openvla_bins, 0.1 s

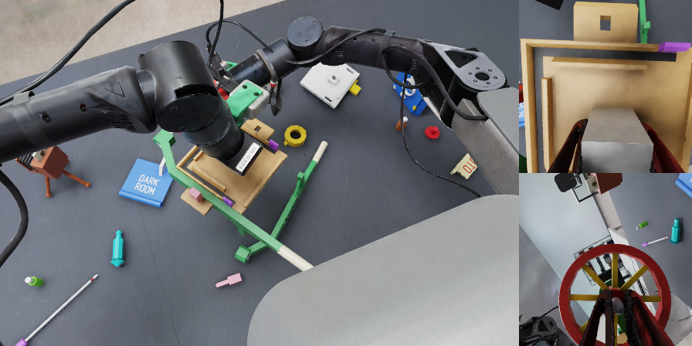R -112 -113 651, -86 51 5, 40 61 68, 6. L -44 -26 569, 14 22 96, 81 54 -24, 32. Camera 783, 0 -41 -91

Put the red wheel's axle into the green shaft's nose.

126 130 127 128 128 128 0 128 128 128 128 128 128 0
